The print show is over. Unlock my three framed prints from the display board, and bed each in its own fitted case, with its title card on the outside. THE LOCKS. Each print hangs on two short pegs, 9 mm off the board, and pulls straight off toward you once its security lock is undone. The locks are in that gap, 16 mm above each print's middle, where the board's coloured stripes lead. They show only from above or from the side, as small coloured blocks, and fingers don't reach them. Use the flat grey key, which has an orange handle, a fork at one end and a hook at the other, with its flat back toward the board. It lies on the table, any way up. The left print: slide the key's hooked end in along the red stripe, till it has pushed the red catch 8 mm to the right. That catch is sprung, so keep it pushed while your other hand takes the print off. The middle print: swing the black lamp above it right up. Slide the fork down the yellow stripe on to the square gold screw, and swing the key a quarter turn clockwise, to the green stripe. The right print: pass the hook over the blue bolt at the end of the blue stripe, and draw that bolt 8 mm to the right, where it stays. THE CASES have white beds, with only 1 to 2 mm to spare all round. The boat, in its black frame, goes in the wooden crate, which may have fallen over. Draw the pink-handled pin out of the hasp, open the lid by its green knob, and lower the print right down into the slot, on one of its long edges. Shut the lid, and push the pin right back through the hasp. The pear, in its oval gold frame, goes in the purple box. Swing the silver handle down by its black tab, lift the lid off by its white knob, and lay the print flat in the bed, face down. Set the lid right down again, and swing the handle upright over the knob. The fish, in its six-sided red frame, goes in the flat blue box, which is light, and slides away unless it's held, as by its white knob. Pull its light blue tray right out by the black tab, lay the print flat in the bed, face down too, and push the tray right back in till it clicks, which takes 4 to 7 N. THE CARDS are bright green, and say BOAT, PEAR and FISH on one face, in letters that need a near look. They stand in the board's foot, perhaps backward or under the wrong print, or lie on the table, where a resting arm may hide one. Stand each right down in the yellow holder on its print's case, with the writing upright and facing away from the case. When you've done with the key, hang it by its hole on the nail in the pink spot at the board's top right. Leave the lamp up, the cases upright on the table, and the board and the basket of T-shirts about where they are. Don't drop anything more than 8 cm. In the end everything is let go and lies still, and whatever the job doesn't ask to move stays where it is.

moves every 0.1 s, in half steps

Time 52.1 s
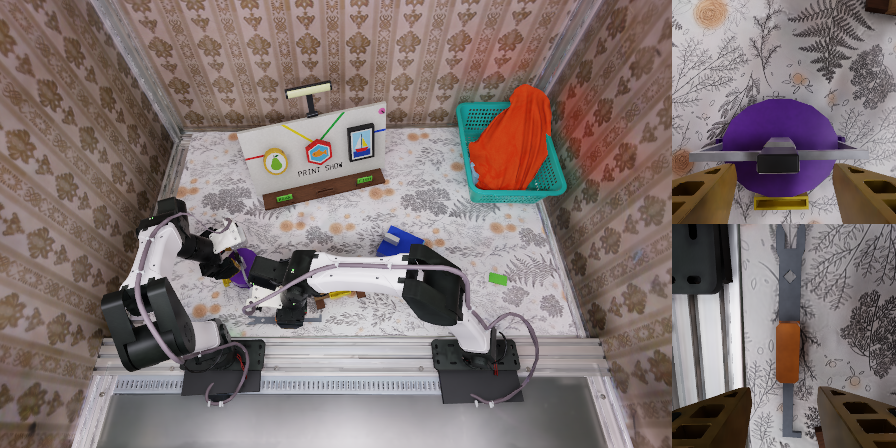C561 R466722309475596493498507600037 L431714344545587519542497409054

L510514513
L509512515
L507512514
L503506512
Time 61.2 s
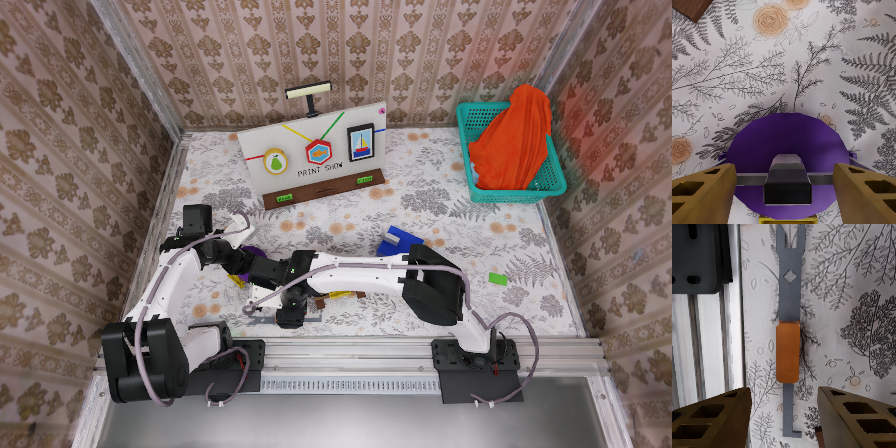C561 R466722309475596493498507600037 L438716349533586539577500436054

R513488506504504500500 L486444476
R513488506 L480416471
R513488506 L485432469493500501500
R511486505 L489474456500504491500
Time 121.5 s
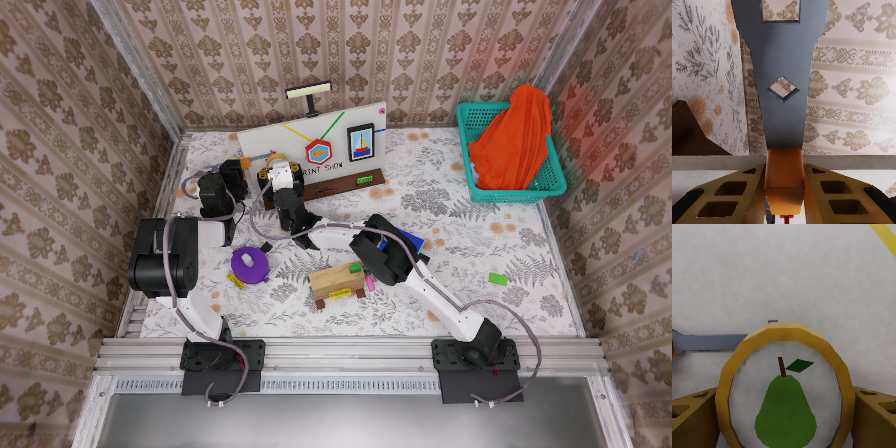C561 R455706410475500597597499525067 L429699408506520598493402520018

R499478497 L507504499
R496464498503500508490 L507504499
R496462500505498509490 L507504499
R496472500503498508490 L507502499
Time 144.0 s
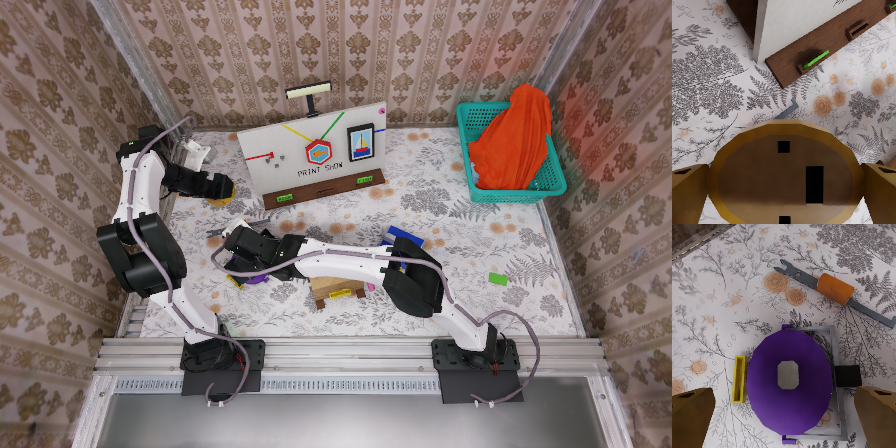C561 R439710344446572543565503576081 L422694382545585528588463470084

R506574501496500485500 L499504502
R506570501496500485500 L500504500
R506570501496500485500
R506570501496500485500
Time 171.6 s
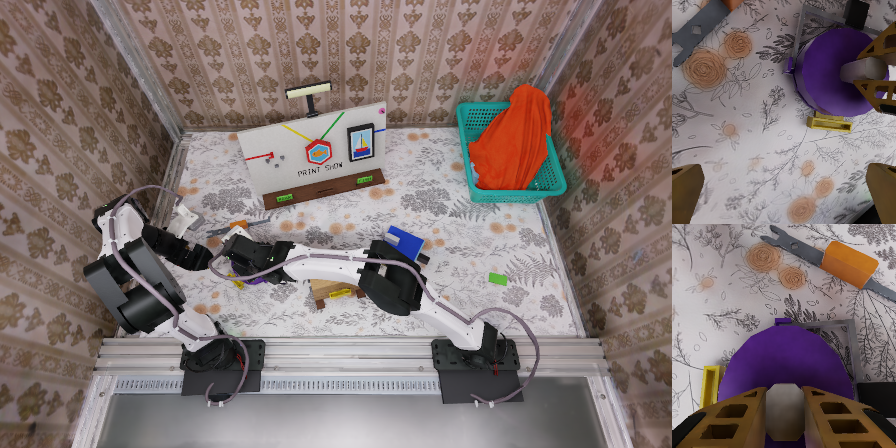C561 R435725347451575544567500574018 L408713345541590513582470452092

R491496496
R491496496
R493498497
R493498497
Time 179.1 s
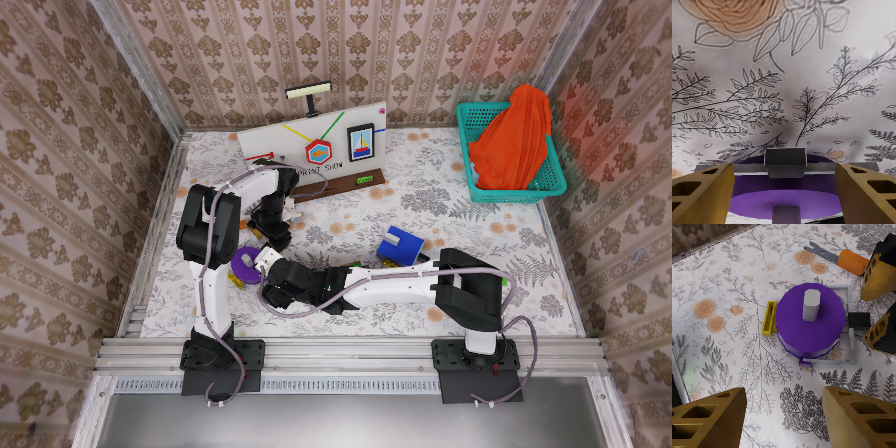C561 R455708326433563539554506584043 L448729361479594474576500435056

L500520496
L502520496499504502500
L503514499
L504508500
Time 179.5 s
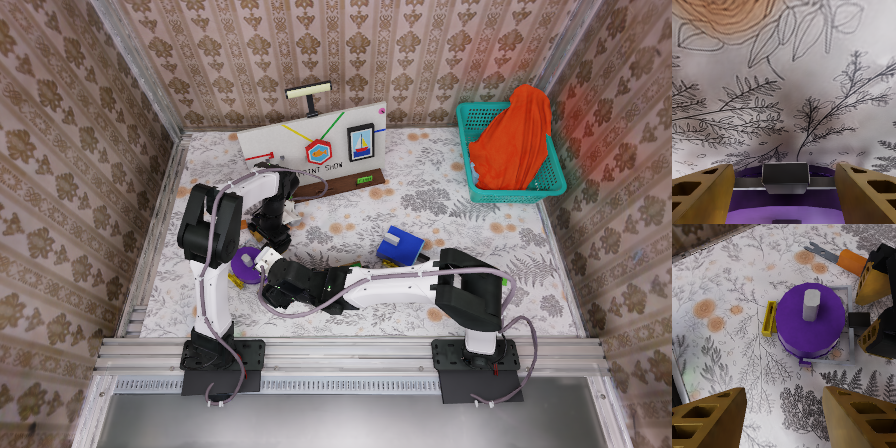C561 R455708326433563539554506584043 L447732360478594474576500435056

L504504500
L503502497
L503502497
L503502497
L503500497
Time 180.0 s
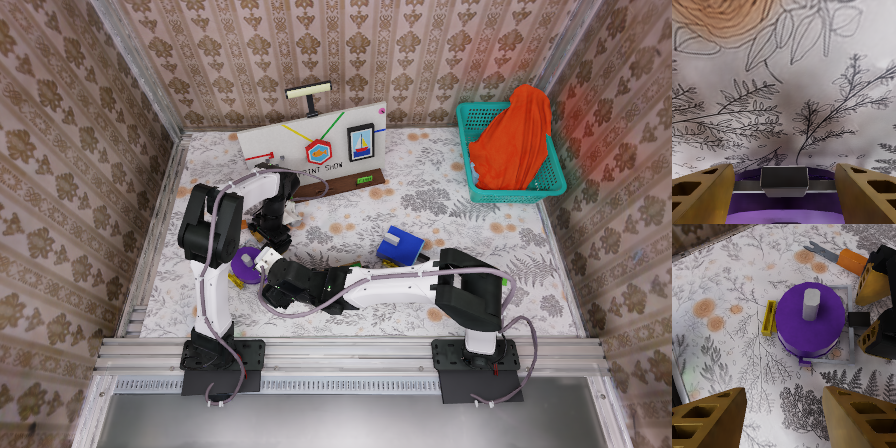C561 R455708325433564539554505584043 L448732360477594475576500435056

hold
hold
hold
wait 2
L500500500500502500460
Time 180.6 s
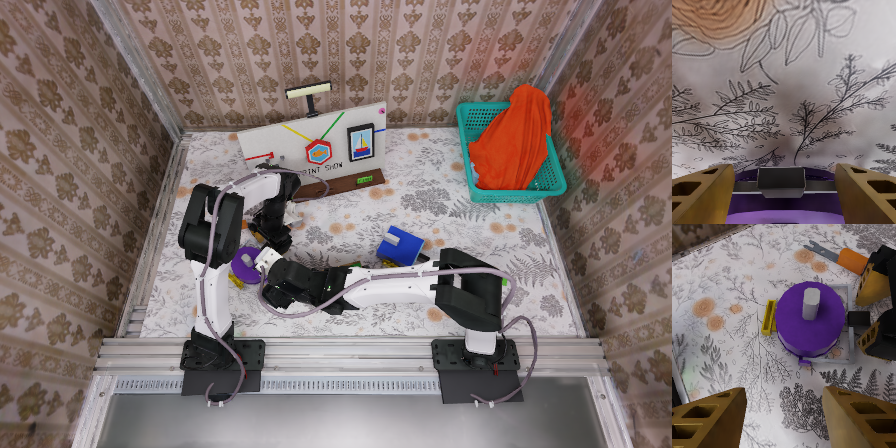C561 R455708325433564539554505584043 L448732360477594474575500434047

L500500500500502500460
L500500500500502500475
L500500500500502500489
L500500500500500500489
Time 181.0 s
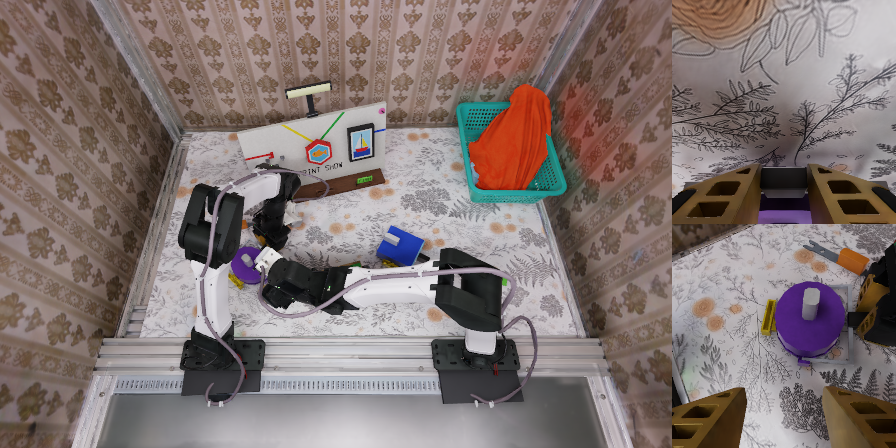C561 R455708326433564539554505584043 L448732360477594475575501434024

L500500500500500500489
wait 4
L500488500511500490490
L498476499523500477490
L496468498534500467490
L500460509542498460490
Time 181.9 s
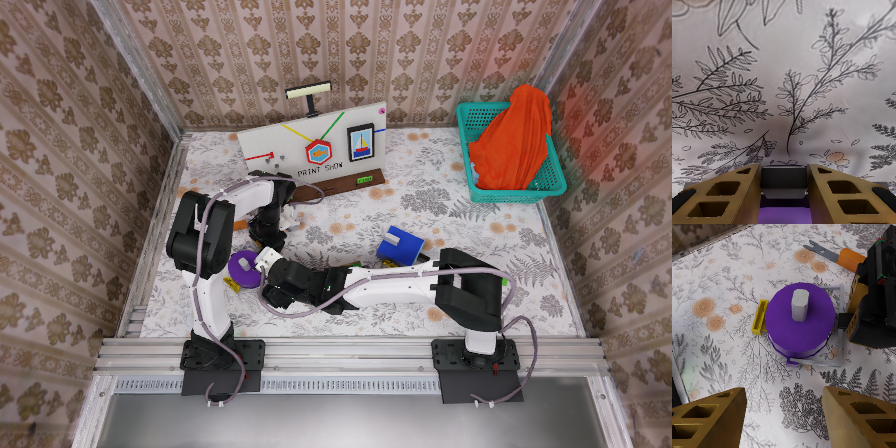C561 R455708326433564539554505584043 L446731357482597482573501432024

L503456519545496457490
L506454522548496456490
L506456520548498456490
L505456518548498456490
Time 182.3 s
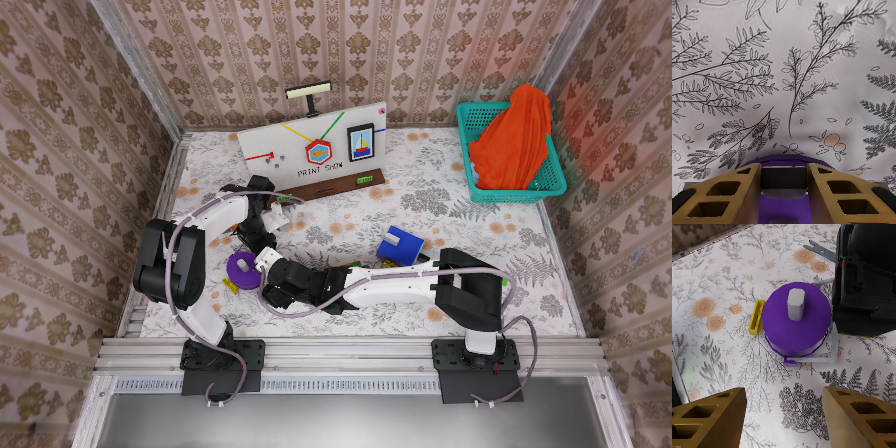C561 R455708326433564539554505584043 L445727355500600501575501433024

L503458517548498456490
L504458515548500456490
L502460514548502456490
L503462512548502456490
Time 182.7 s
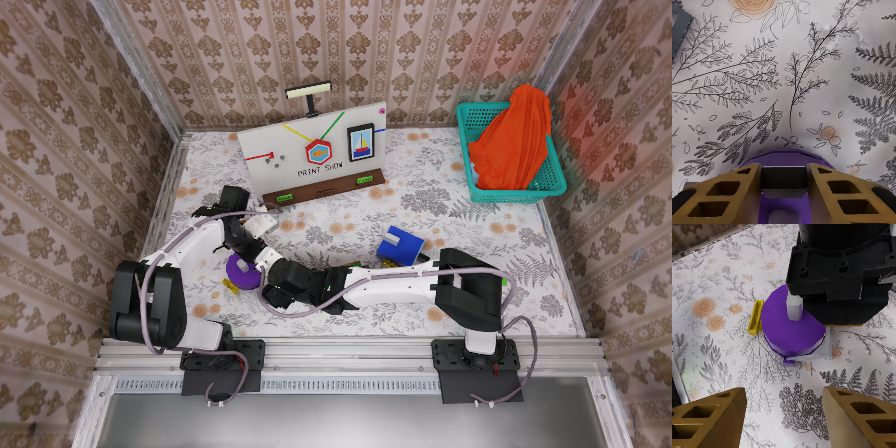C561 R455708326433564539554505584043 L443722353518596521575500434024

L500464509548502456490
L499468506548502456490
L498472504547504458490
L497474503547504458490
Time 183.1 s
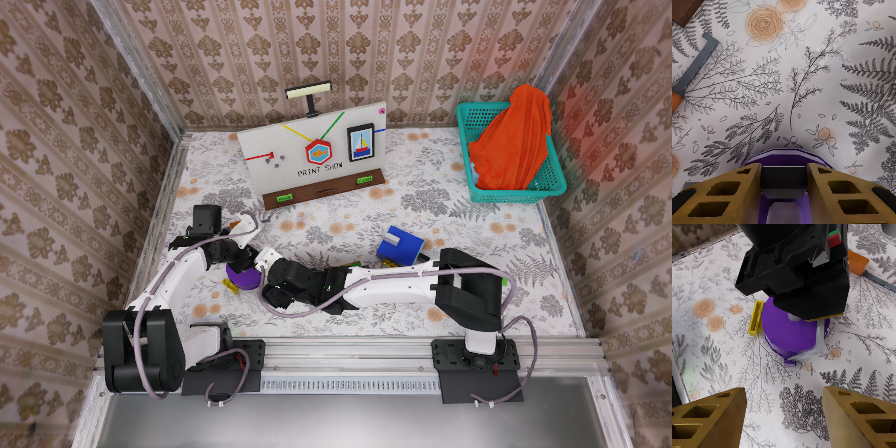C561 R455708326433564539554505584043 L440719351535584541576500435024

L496478500547504458490
L495482498546506459490
L495484496543506462490
L496488494539508467490
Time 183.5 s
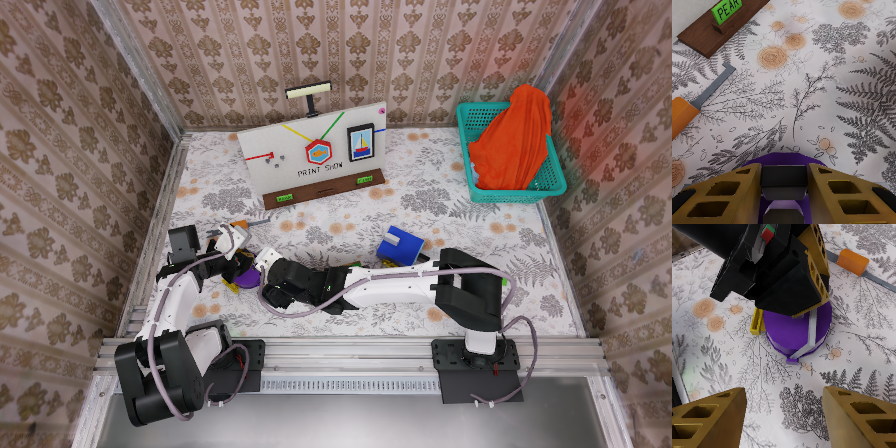C561 R455708326433564539554505584043 L438717349549566557577499436024

L498488495534506472490
L498490490531506474490
L497492488528504477490
L496494485528504477490
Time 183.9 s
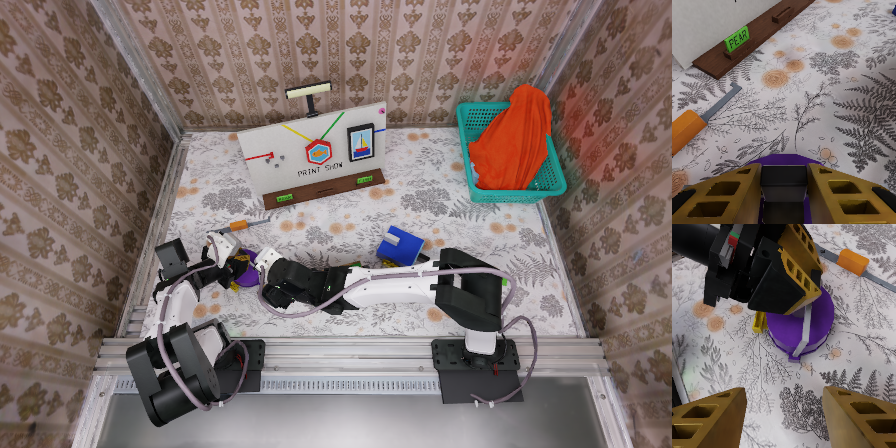C561 R455708326433564539554505584043 L436716348557550565576499435024

L499496487523504482490
L502498490516504488490
L504500495510504493490
L504500495505504498490
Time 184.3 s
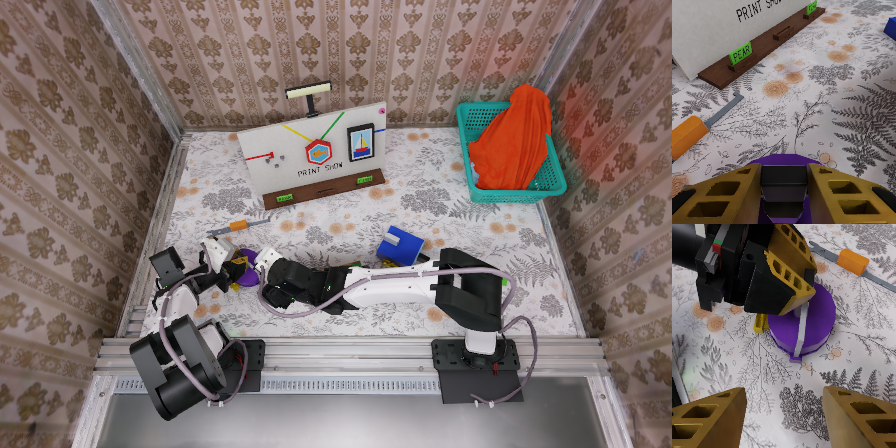C561 R455708326433564539554505584043 L435716347560542568576499435024

L503500497
L502500495
L502500496
L502500495
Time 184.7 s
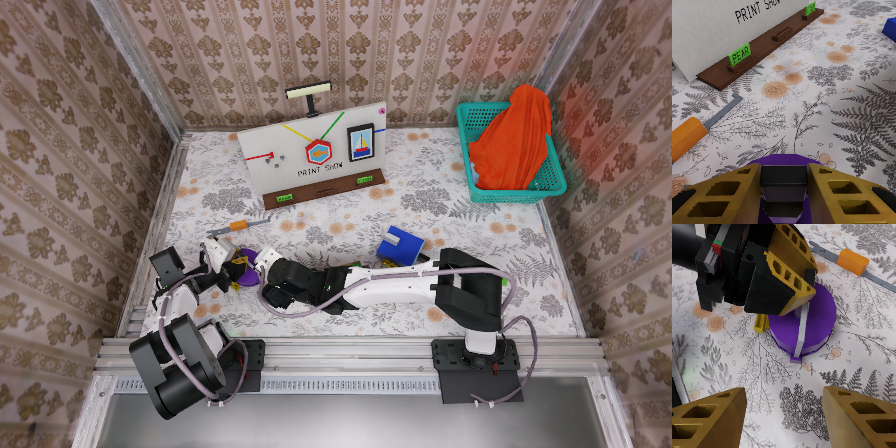C561 R455708326433564539554505584043 L435716347560542568575499434024

L504500495
L503500497
hold
hold
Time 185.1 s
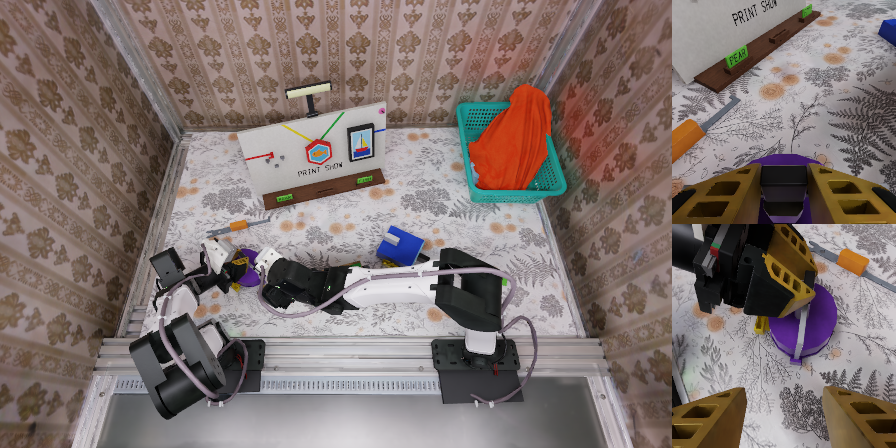C561 R455708326433564539554505584043 L436716347561541568575499433024

hold
hold
L498502499500498500522
L496502498500498500522
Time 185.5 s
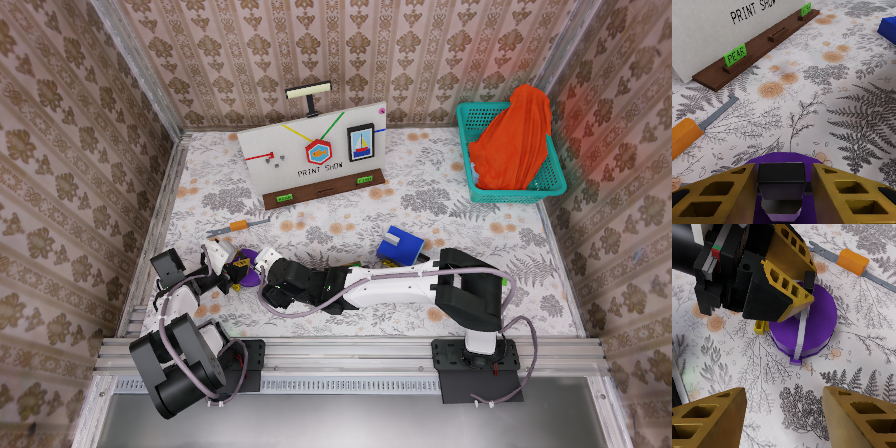C561 R455708326433564539554505584043 L436717346561541568574500433036

L496498500500498500516
L492494503
L484488491
L477484483
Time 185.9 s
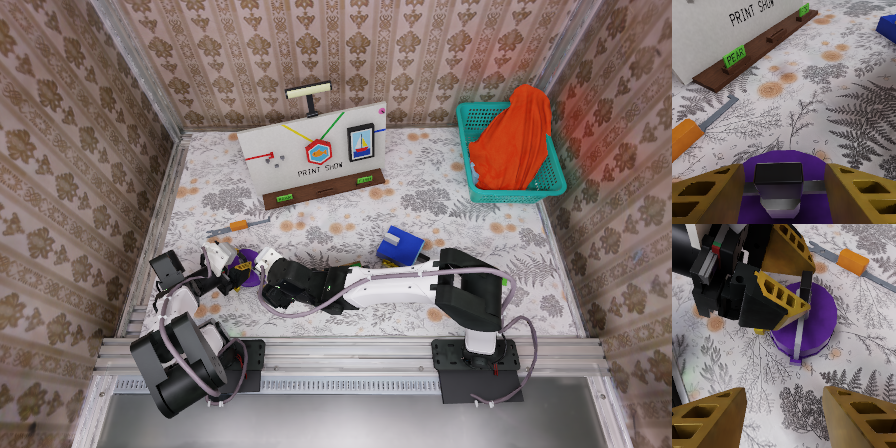C561 R455708326433564539554505584043 L435717345561540568574501433044

L474480480495496498500
L479478482
L486470487
L486466492
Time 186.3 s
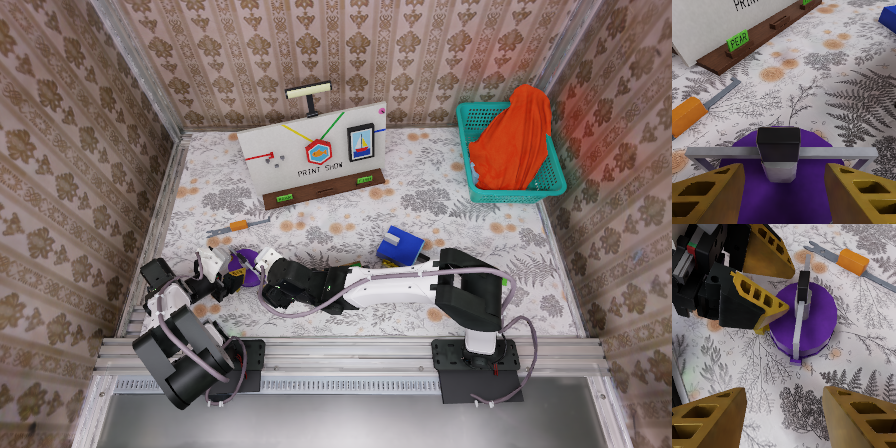C561 R455708326433564539554505584043 L432718341559544568575499434044

L487464494504502495500
L486462496507502494500
L488460497507502494500
L490458502508502492500
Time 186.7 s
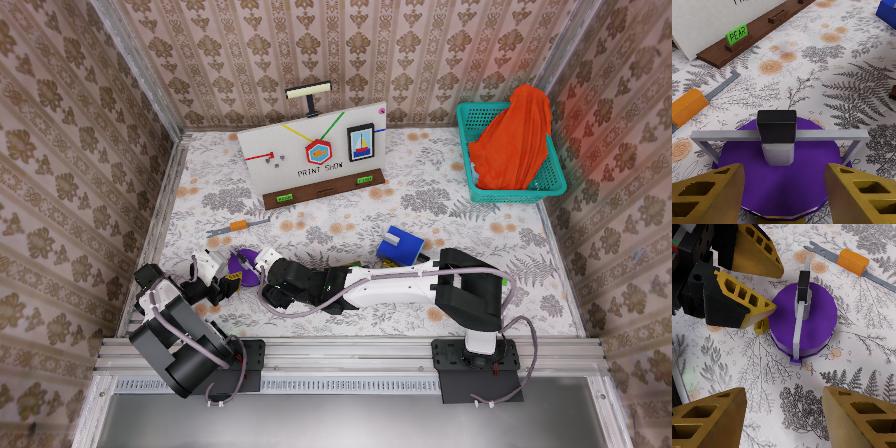C561 R455708326433564539554505584043 L430717339559546566575500434044

L495460507508502492500
L495462511509500491500
L494462513509498491500
L494462515509496491500
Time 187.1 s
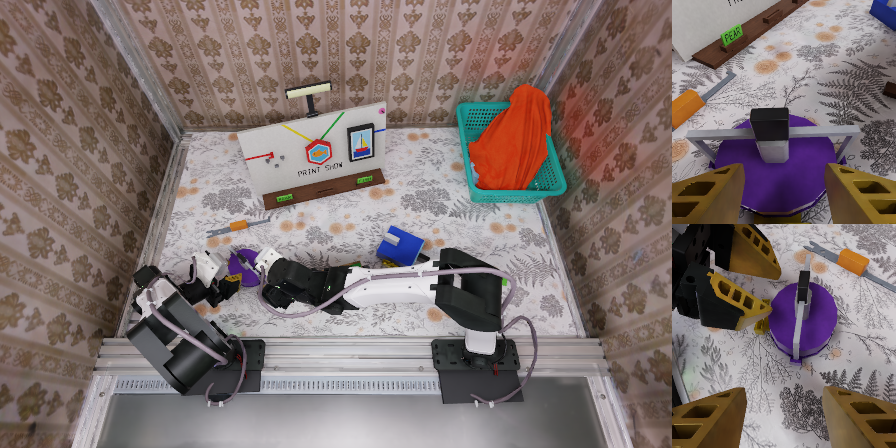C561 R455708326433564539554505584043 L431717338560546565573500432044

L493462516509496491500
L494468515506496492500
L496476509503496493500
L500486504501498494500
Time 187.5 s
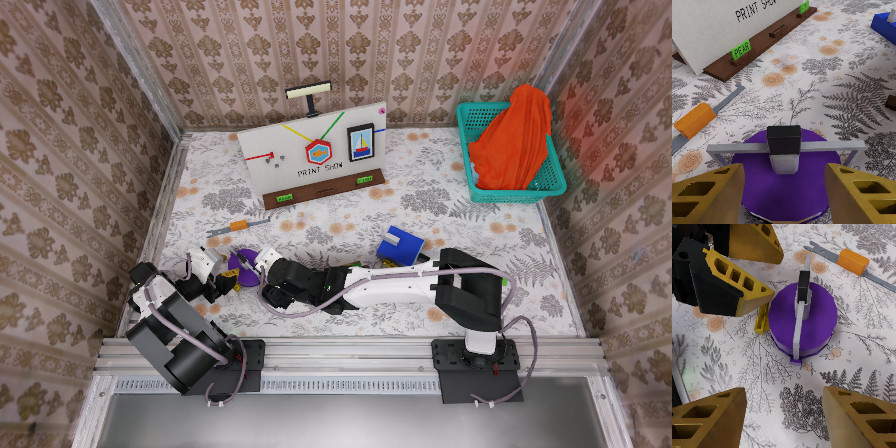C561 R455708326433564539554505584043 L430713340561542567574500433044

L502494501
hold
hold
hold
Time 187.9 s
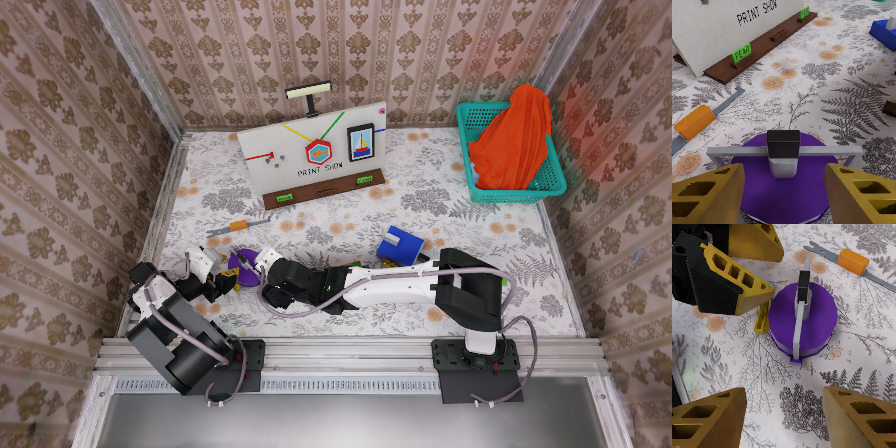C561 R455708326433564539554505584043 L430712340561541568574499433044

hold
R515498485505498502500 L486486522497488503530
R530496472511496505500 L472470544492478503530
R539494467515494506500 L462464555490472507515
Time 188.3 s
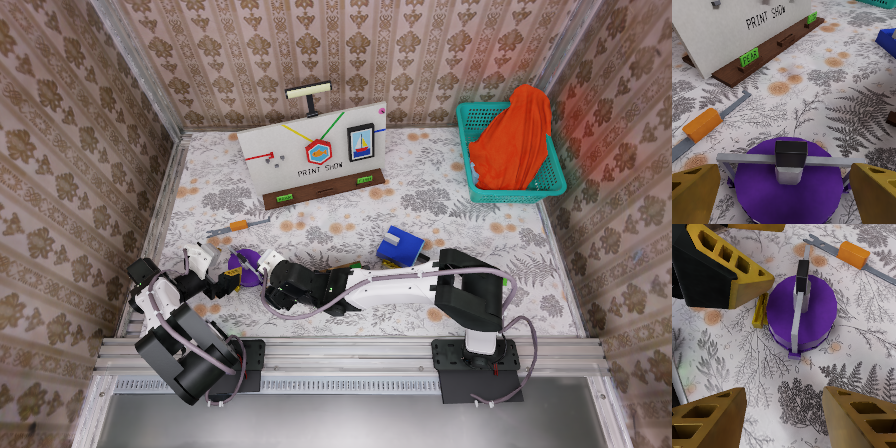C561 R458711324434565538553504584043 L429709342559541570578497437073

R529480474514496508500 L459468574485464509500
R508458488513498515500 L456474585481454509500
R498452499512502516500 L459484572487460510500
R503462503512502512500 L461484583490450513500
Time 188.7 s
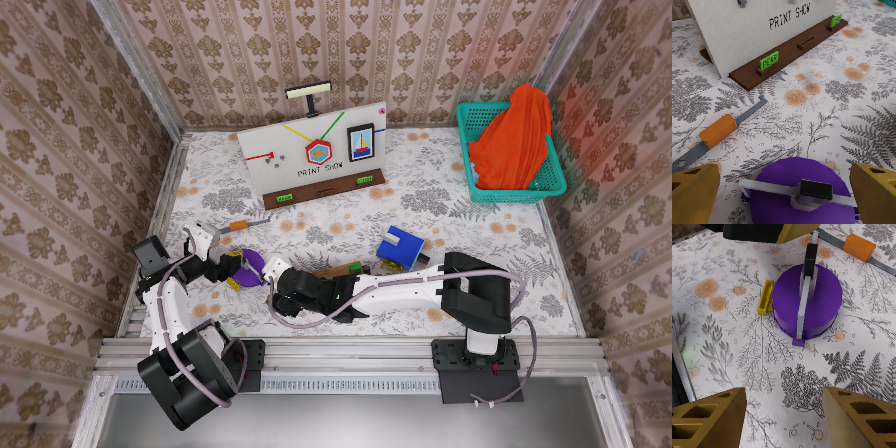C561 R459711322433563538551503586043 L429706350550548572584490448074

R506468501511502509500 L468486593489444515500
R507470499509502509500 L488488606490440517500
R504472500508502508500 L485486614494430519500
R500480500506502507500 L468484597501438518500
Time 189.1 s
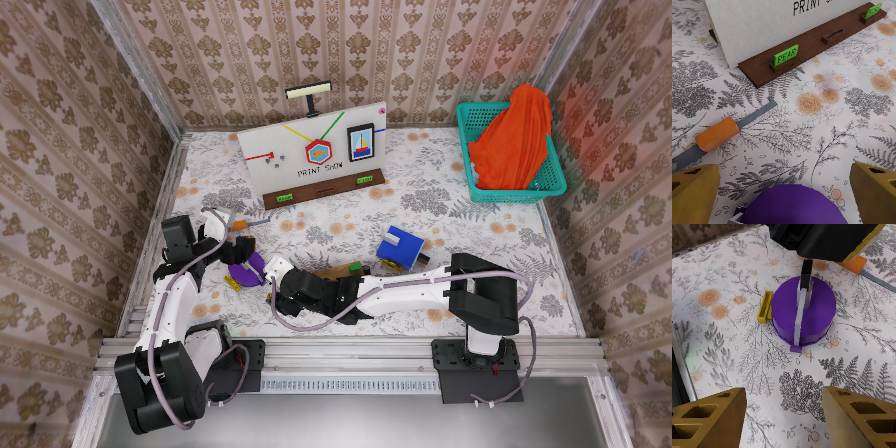C561 R460707322431559541552502585043 L435708359538561570591487462074

R502494501 L470484596505436518500
R503504499 L480484600507436518500
R503506499 L494482593510446517500
L501484592511446516500
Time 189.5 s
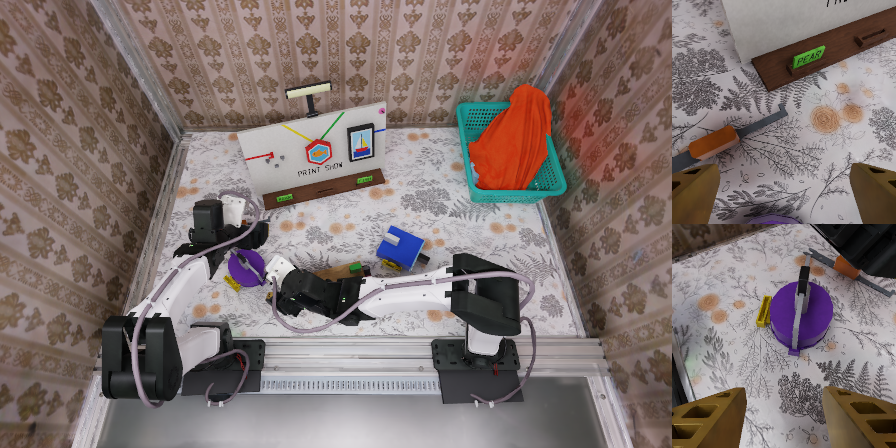C561 R460707322430558542552502585043 L439711368522569569597489480074

L503486593513442515500
L517488595513444515500
L527494591516448514500
L528498585517448512500
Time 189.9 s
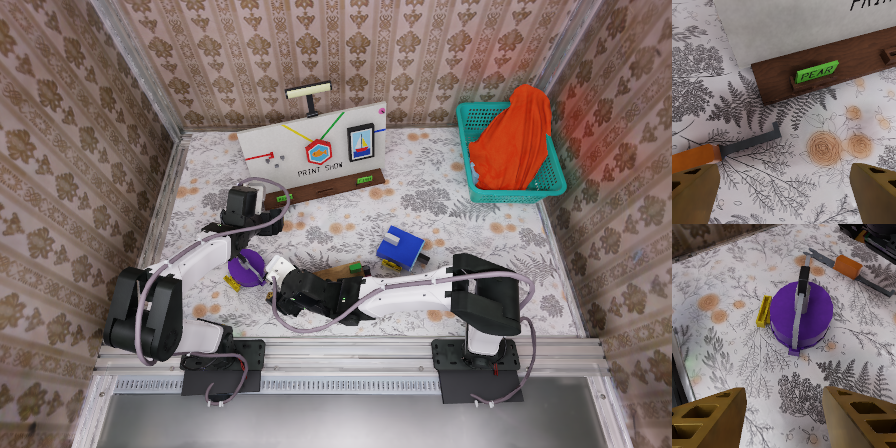C561 R460707322430558542552502585043 L447715377507575566600494497074

L532502580517450510500
L518494567520458509500
L519496561520460509500
L519498556517462510500
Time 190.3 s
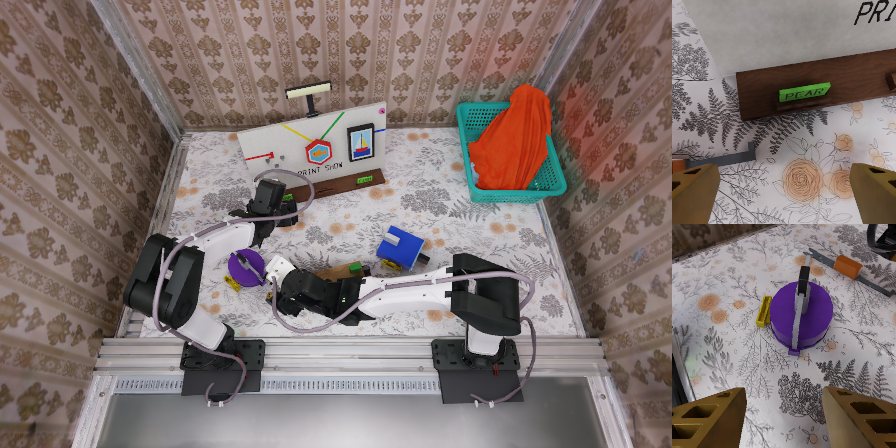C561 R460707322430558542552502585043 L454718384496575566599496511074

L528504556515466511500
L522510545512470512500
L510510533510472511500
L498508525510476513500
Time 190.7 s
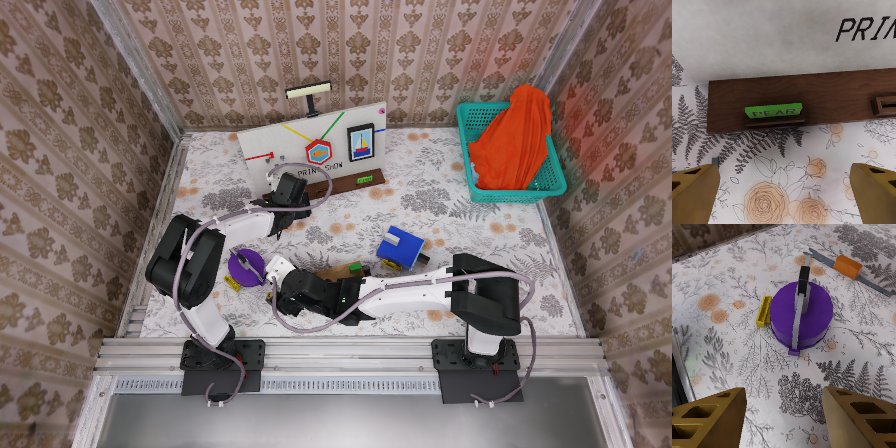C561 R460707322430558542552502585043 L461720389491575565598496519074

L486508527510482513500
L480508526511484514500
L477510527511488514500
L477510531512488512500
